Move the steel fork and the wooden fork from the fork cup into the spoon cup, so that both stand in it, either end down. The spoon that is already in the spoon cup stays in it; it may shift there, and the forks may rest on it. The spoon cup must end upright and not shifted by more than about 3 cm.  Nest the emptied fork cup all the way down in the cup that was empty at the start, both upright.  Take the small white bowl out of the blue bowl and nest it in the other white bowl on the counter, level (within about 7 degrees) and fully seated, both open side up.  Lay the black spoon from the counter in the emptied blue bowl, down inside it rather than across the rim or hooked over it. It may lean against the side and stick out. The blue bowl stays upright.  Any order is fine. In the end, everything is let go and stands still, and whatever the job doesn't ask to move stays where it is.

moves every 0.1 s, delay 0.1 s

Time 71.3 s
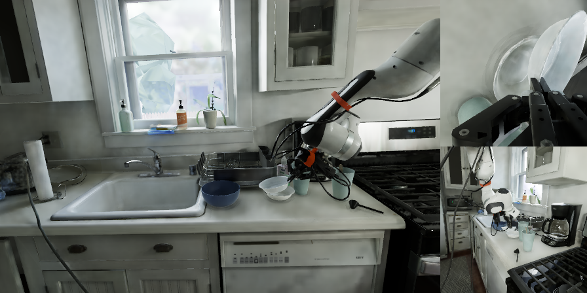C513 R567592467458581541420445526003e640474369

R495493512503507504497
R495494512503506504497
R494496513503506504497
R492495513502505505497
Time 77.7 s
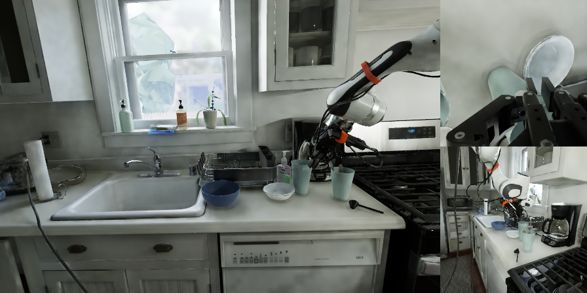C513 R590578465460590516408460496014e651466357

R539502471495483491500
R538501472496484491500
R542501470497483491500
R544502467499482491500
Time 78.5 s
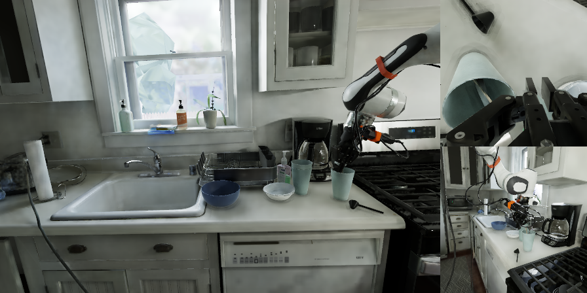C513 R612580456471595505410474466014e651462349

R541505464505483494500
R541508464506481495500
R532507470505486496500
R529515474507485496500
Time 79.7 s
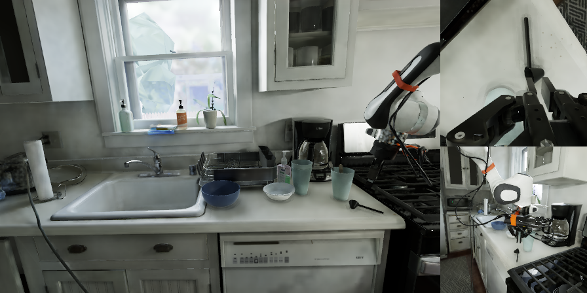C513 R634593443480597513433496425014e647460341

R499517495502495500500
R499516496502495499500
R499516495501495499500
R499516495501495499500
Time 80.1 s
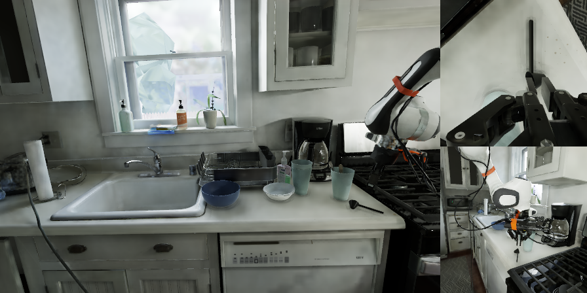C513 R634596443480597514437498423014e649460343

R499514495501496499500
R500511495
R500508495
R500506494
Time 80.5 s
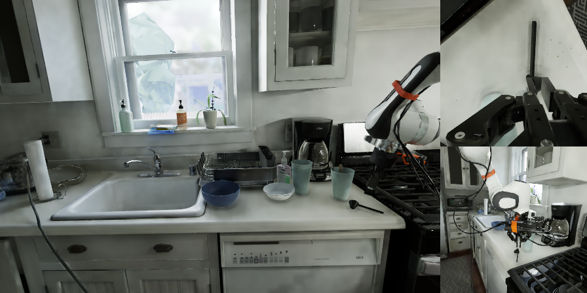C513 R634598443480597515439500421014e650461345

R501505494
R501505494
R501504495
R500503497
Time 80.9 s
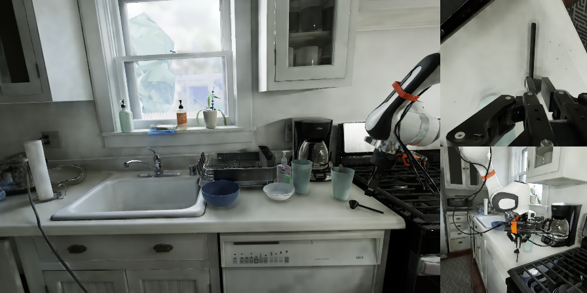C513 R634599443480597514440500420014e650461345

R500502498
hold
hold
hold
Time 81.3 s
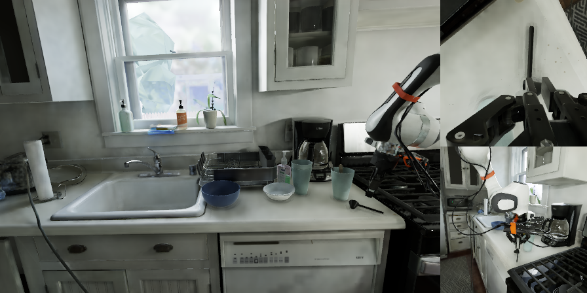C513 R634600442481597514440500420014e650461346

hold
R499507502500500500516
R498516503500500500516
R498523503499500500514
R497526502499501501505
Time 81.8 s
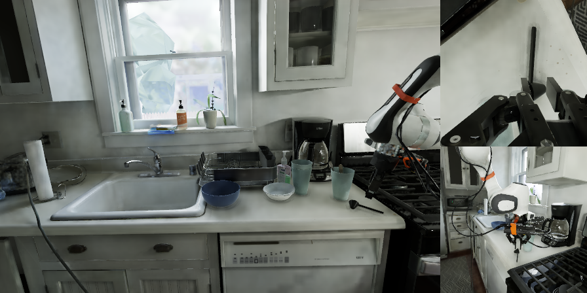C513 R634602442481597515441501419030e652462348

R496523503
R496519503
R496515504
R497511504
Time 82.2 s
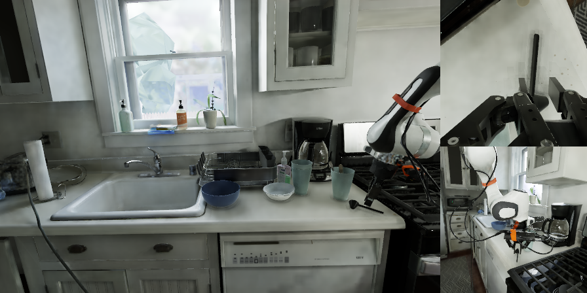C513 R634609442480597514442500419030e656464353

R497506505
R497506505
R498506505
R498507506
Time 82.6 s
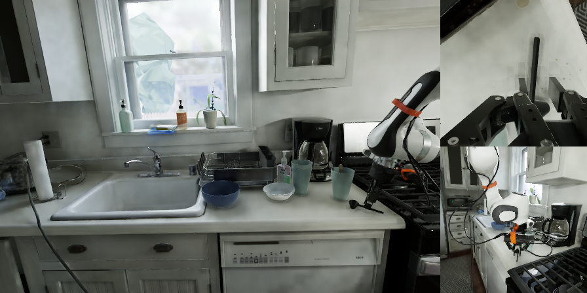C513 R633612442480597514442500419030e657466356

R498507506
R498505506
R497503506
R498500506
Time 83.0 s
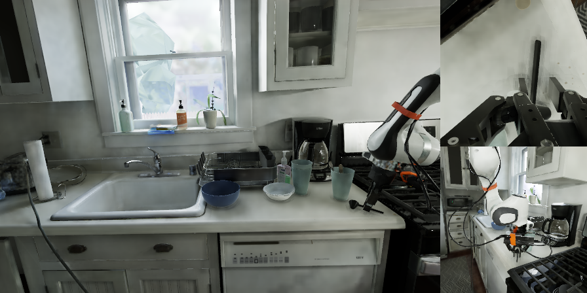C513 R633614442480597514442500419030e658466357

R498499506
R499499506
R499499505
R499499504
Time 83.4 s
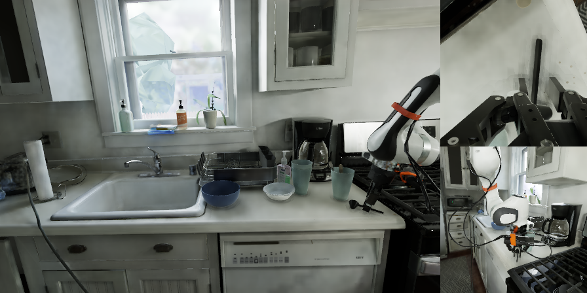C513 R633614442480597514441500419030e658467358

R499500502
hold
hold
hold
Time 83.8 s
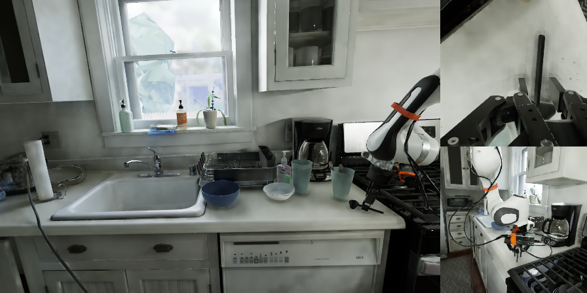C513 R633614443480597514440500420030e658467358

hold
hold
R500499499499499499470
R500499499499499499470
R500499499499500500473
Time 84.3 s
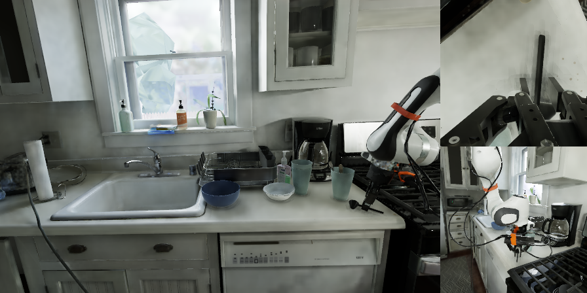C513 R633614443481597514440500420023e658467358

R500499499499500500483
R501498499499500500492
R501498499499500500495
R501489499500500500495
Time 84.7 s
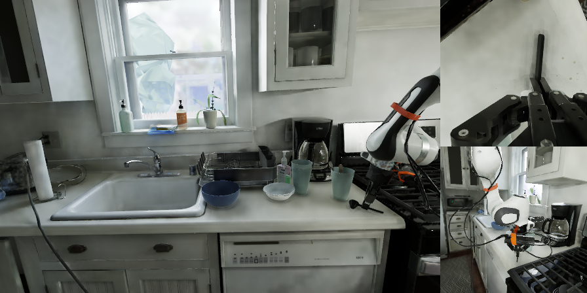C513 R632614443481597514440499420005e658467358

R501480499500500500495
R491464501
R481451502502499501495
R469453504503497501495
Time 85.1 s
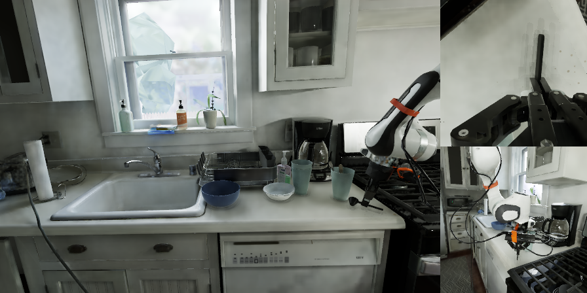C513 R630608445480597513439498421005e655465355

R463460503503497500495
R460469503503497500495
R471482501
R468487502
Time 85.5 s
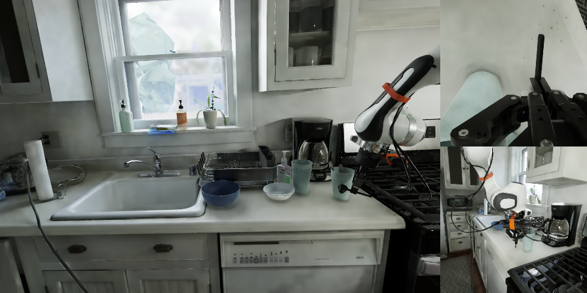C513 R619597447480597515442501418005e649462348

R465489504501500502495
R458489507
R467491506
R464493507501499501495
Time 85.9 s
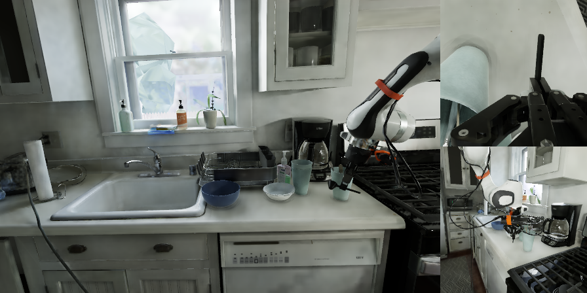C513 R611594448479596516442501419005e647462348

R462495508
R455496510501498502495
R465498509
R464499510
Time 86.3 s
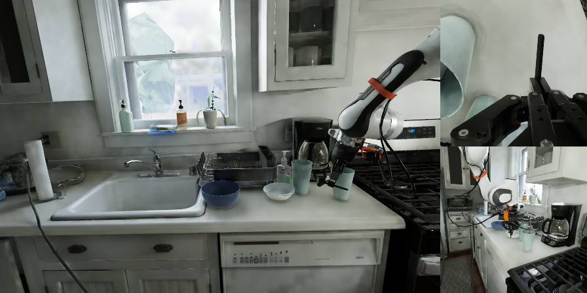C513 R600592449478596517443502418005e646462349

R462499511
R456499513500499502495
R465500510
R464500510
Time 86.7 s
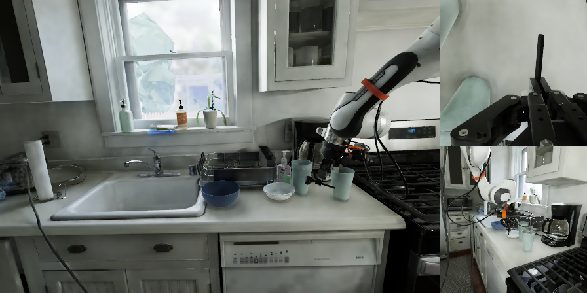C513 R589590452477596518444502417005e645464353

R462500511500499502495
R456499513
R465500510
R463500510501499502495
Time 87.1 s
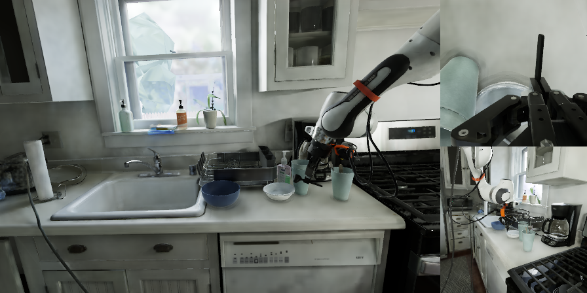C513 R576589454476595518444502417005e643466358

R461500511
R455499513
R464500510
R462500511500499502495
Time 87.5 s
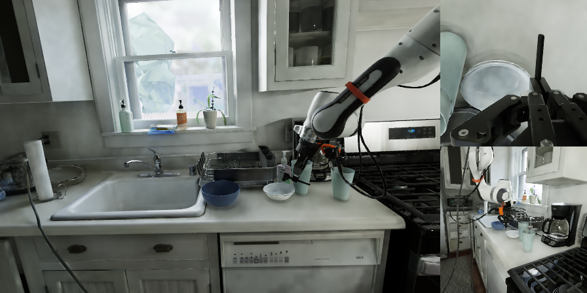C513 R565587456475595519445503417005e641469362

R461500512
R455500513501499502495
R464501510
R462502510
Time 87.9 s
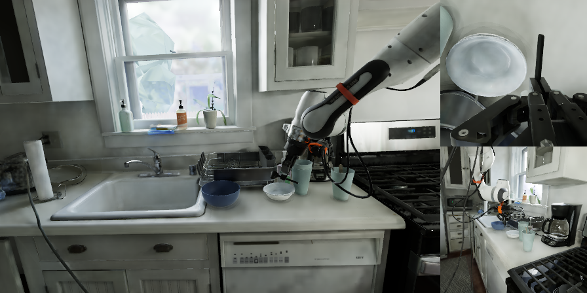C513 R556586459474595520445503416005e638471365

R460501511500499502495
R454500513
R463501511
R461501511500498501495
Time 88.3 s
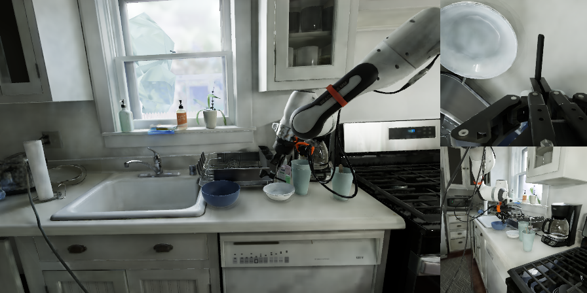C513 R544585461473594520446502416005e633475369

R459501513
R453500514501499501495
R462502511
R460503511501499502495
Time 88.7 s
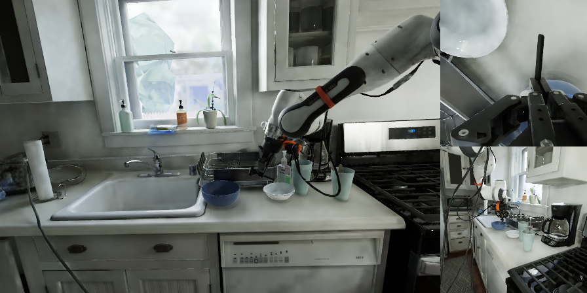C513 R534584463472594521447503416005e629479372

R459503512
R453502514501499502495
R463503512
R460504512
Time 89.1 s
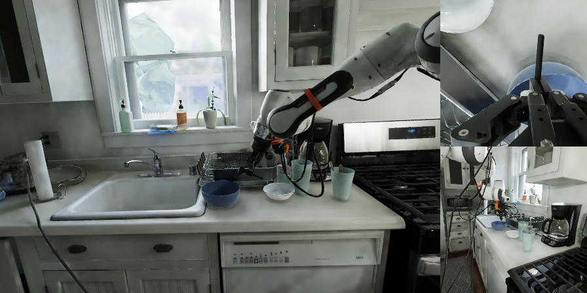C513 R522583466471593522447503415005e623484376

R458506513501499501495
R452505514
R461506511
R459510512501498502496
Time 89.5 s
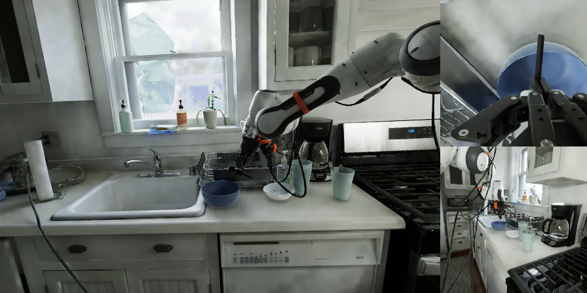C513 R513582467471593522448504415005e617490378

R461512513
R462514514
R464514512
R472512510
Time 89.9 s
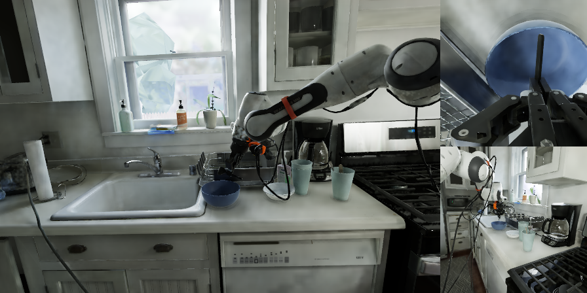C513 R502584470469593522449504414005e610498380

R478513509501499501496
R484514508
R487515507
R489515506
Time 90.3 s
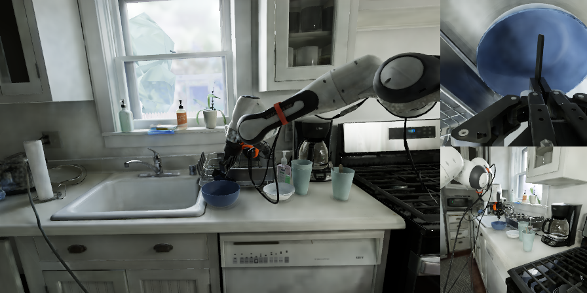C513 R497587471469592522449504414005e606504381

R489514505501499501496
R489514504
R490513503
R490512503
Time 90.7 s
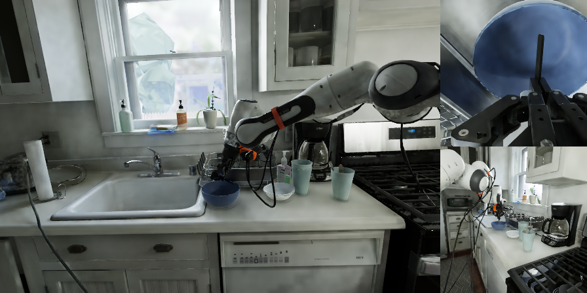C513 R495590472469592522449504414005e605507382

R492509503
R493507503
R495506503
R496505502
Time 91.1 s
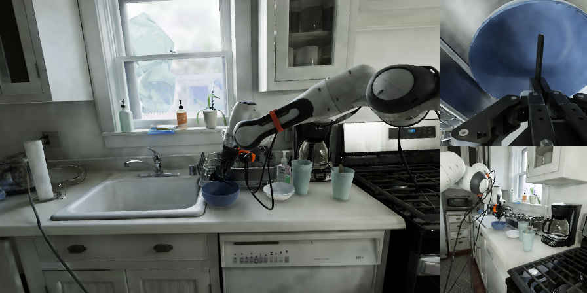C513 R494591472468592523449504414005e604509382

R496505502
R496505502
R496505501
R497503501
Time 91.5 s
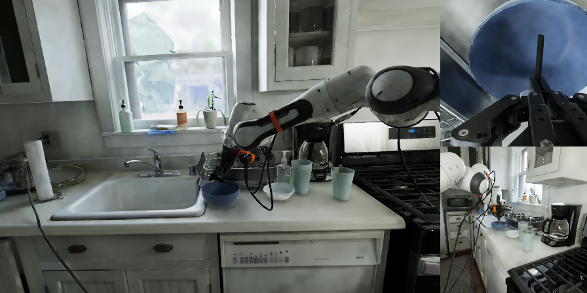C513 R494592472468592523449504414005e603510382

R498502501
hold
hold
hold
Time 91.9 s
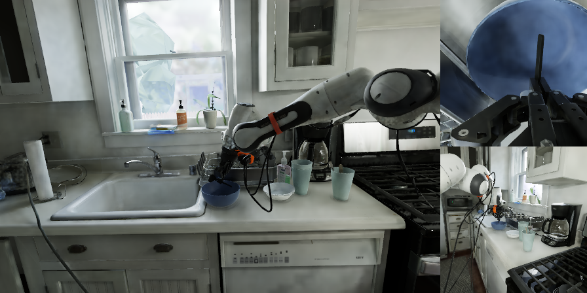C513 R493593472468592523449504414005e603511382

hold
hold
hold
R500507500
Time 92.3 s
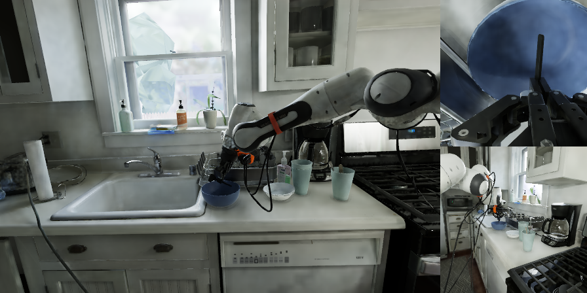C513 R493592473468592523450504414005e603511382

R500515500
R500524500
R500529499
R500524499
